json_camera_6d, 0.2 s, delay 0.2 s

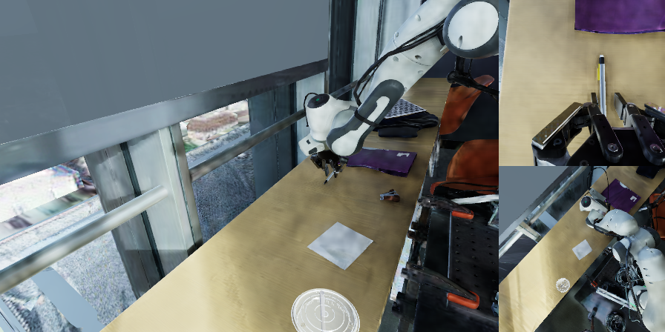R 316 27 1060, 33 65 68, 82 16 -55, 30. Camera 505, -9 -91 -41
{"arm": {"position": [0.316, 0.027, 1.060], "rotation": [0.470, -0.738, 0.484, 0.820, 0.162, -0.550], "gripper": 0.030}}

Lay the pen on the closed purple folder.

{"arm": {"position": [0.316, 0.035, 1.067], "rotation": [0.467, -0.738, 0.488, 0.824, 0.163, -0.542], "gripper": 0.030}}
